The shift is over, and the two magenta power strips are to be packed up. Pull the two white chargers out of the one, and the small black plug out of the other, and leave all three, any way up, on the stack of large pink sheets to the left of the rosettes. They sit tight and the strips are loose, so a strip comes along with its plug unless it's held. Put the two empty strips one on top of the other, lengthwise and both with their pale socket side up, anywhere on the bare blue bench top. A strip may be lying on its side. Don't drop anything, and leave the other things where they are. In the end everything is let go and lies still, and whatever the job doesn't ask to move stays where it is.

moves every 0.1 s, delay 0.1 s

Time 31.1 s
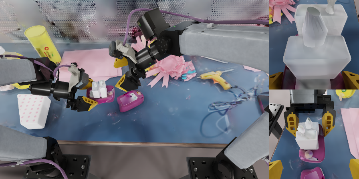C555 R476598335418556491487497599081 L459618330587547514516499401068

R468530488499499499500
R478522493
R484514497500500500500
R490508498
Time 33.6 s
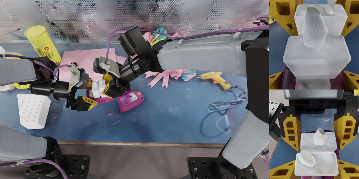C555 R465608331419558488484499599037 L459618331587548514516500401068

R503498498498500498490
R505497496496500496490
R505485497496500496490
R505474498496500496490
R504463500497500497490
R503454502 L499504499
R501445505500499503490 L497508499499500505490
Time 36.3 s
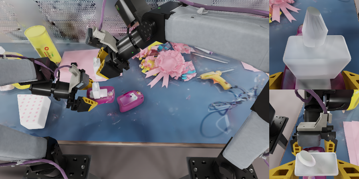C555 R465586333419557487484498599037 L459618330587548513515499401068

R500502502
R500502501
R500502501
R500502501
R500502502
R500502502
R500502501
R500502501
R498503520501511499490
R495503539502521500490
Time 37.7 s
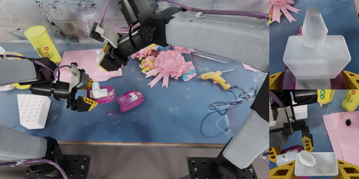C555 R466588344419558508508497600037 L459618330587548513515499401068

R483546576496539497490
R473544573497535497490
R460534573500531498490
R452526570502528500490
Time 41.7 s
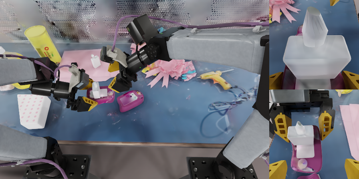C555 R471603337420560494490496599069 L459618330587548513515499401068

R505489482496494503500
R505489482496494503500
R505489482496494503500
R505489485497495502500
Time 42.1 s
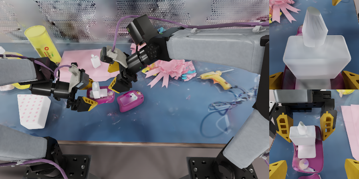C555 R472603336420559492488497599069 L459618330587548513515499401068

R504489489498497502500
R503490493
R502494497
hold
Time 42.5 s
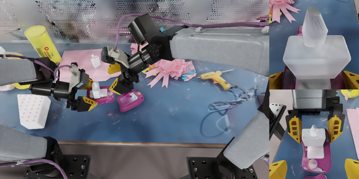C555 R472600332419557488484499599069 L459618330587548513515499401068

R500503501
R500503502
R500502502
R500502502
R500502502
R500502502
R500502502
R500502502
R500502502
R500502502
R500502502
R500502502
R500502501
R500502501
R492503505502502501500
R485503510504504502500
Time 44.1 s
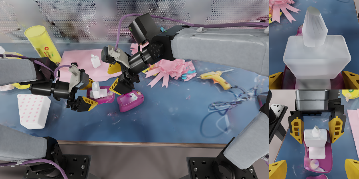C555 R473599332419557487484499599069 L459618330587548513515499401068

R476512506504503502500
R467522499503502501500
R466529495500500500500
R469529495500500499500
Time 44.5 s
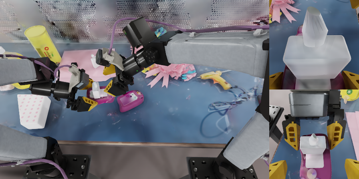C555 R467603331418557489485497599069 L459618330587548513515499401068

R476519500
R482512502501501500500
R488506503
R491504504
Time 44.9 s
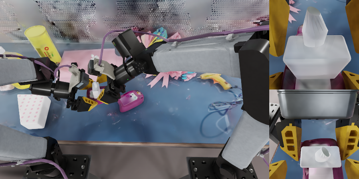C555 R461609329419558488484499599069 L459618330587548513515499401068

R492501505
R492500504
R492500504
R493500504
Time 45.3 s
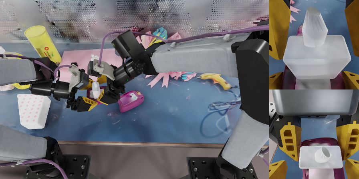C555 R461610329420558488484499599069 L459618330587548513515499401068

R493499504
R495497503
R496495503
R497495502
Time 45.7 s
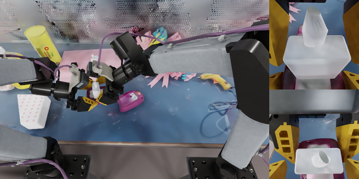C555 R460611330420558488485499599069 L459618330587548513515499401068

R498496502
hold
hold
hold
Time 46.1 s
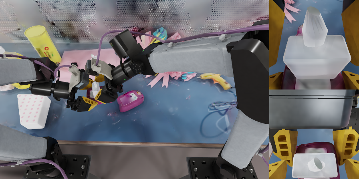C555 R459610330419557489485497599069 L459618330587548513515499401068

hold
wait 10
R501501499500500500460
R501501499500500500460
R501501499500500500460
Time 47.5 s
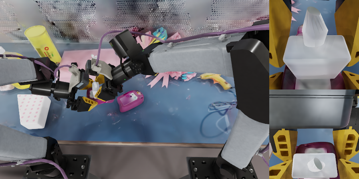C555 R459610330419557489485498599046 L459618330587548513516499401068

R501500500501501500460
R501500500501501500460
R501501500500501500460
R505501498499500497490
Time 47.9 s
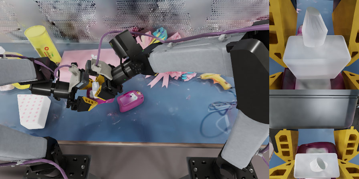C555 R459610330419558488484498599041 L459618330587548513516499401068

R510502497498500494490
R512491498499500492490
R514479500500500491490
R515465504502500493490
R515454506503501496490 L498503501
R515445520505507500490 L496508500500500505490
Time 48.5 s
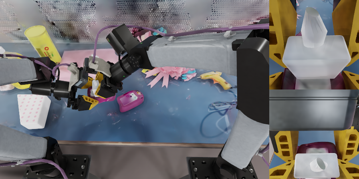C555 R460607330423563489484499599041 L460615331590543513515498401068

R515437533507512505490 L494513499499500507490
R519445553506524507490 L493517497498499509490
R523452573506536508490 L491521496497499511490
R526463592506547509490 L491523495496499512490
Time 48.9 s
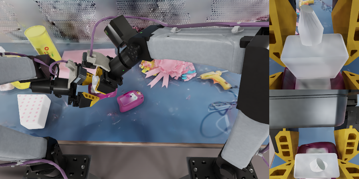C555 R461603331426566489487501599041 L462612332592537514514501401068

R530472612507558509490 L491523494495499511490
R528487630508564507490 L491523492493498511490
R528503644512565503490 L493522487489498508490
R514524623507553502490 L497513488491498502490
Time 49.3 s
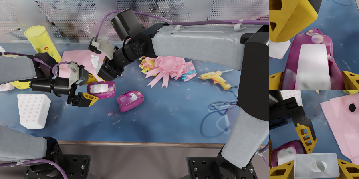C555 R466602353426565519527502596041 L460616333587546515514505401068

R489538590502539502490 L499506494495499500490
R476535572502528504490 L500501498
R474525567505523507490
R479519551507516507490 L501499501
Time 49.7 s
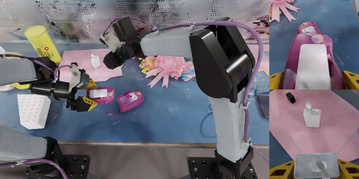C555 R466621381442568545562501579041 L459618330586550513515499401068

R485522536507511506490 L501499501
R491523520505506504490 L501499501
R493522513504504503490 L501498501
R494511509504502503490 L501498501
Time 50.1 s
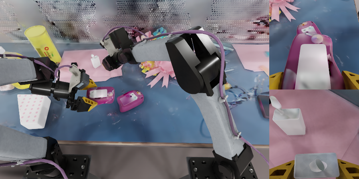C555 R463633389446567551569501572041 L459619330586550512515499401068

R495504507504502503490 L501498501
R496499506504501503529 L501498501
R497500505503501502529 L501498501
R498502504502501502526 L501498501
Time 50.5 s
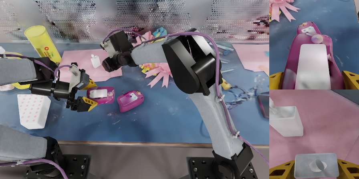C555 R462635390446566552570501571043 L459619330586549512515498401068

R498504502
R499504502
R499505501
R500506501
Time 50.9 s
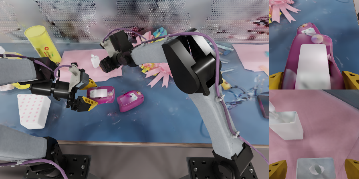C555 R462633391445564554570500571068 L459618330587548513515498401068

R504503496499501499500
R507499492498500498500
R513481486
R516460483501499500500
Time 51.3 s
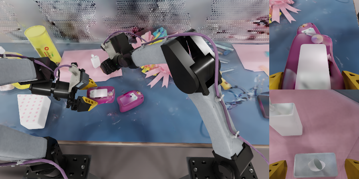C555 R463637390446566553570501571068 L459618330587548513515498401068

R528440476502498501506
R537420474504497503506
R550416470504497503512
R562425467503497502509
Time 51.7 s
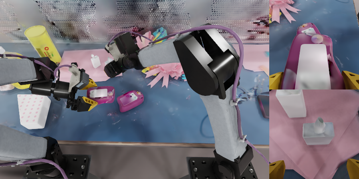C555 R469633382448569550570501571074 L459618330587548513515498401068

R572442462500495499513 L501501526501485503490
R573454457497493498508 L502502551500471505490
R571463450495490496507 L522491542505465501490
R570468445494487496500 L541477529511464496490
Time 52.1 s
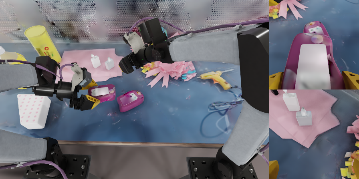C555 R490614373448567553571500571089 L460620333585549519525495403068

R571472441494486496500 L555475511511473492490
R571476439493485496500 L562474507510480489490
R569475445494488497500 L546478517509484491490
R565473450496491498500 L530481525509485493490
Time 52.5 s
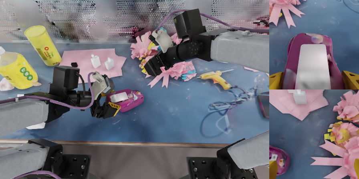C555 R516604360448571547567500574092 L480622326582549528536493407068

R549477460497493500500 L511480533511485495490
R534481466498494501500 L504479531513487496490
R514489472497493502500 L502478527514489497490
R504491477498493502500 L502478524514491497490
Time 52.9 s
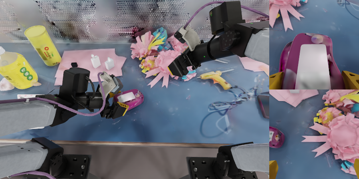C555 R533599354450573547567498574092 L484622328581549532542489410068

R499489481499494503500 L502479523514492497490
R498488483500495503500 L502479523514493497490
R499487485500496503500 L501480521513493498490
R499487485500496503500 L501483518512495498490
